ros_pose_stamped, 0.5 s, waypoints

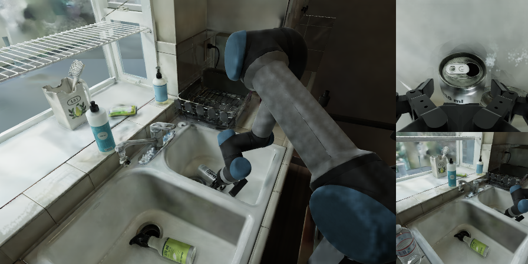R 494 -262 -174, 44 -32 -84, 28 94 -21, 85. Camera 240 399 672, 37 -69 -62, -88 -48 0
pose: {position: {x: 0.4935, y: -0.2619, z: -0.1736}, orientation: {x: 0.112, y: 0.953, z: -0.138, w: 0.245}}
gripper: {position: 0.0848}

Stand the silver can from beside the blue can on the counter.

pose: {position: {x: 0.4932, y: -0.2605, z: -0.1738}, orientation: {x: 0.108, y: 0.954, z: -0.137, w: 0.245}}
gripper: {position: 0.0546}
